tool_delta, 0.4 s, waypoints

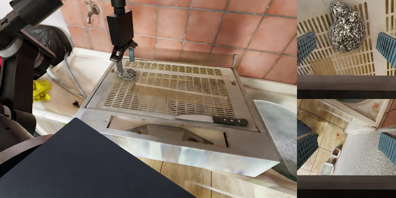R 584 269 -69, 17 95 25, 98 -20 9, 84. L -93 348 526, 1 100 -2, 43 1 90, 84. Base. Head 32 47. Camera 528, 0 72 69, 100 0 0

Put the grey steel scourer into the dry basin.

R500500500500500500500 L501500539500500500500 B500500500 E499500
